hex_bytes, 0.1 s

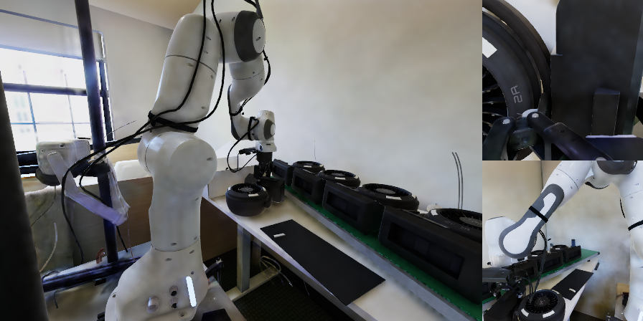R 113 298 918, 0 100 1, 59 0 81, 85. Camera 381, 0 20 98, 100 -1 0

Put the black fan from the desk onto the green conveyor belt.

80380D8027F67FD801105
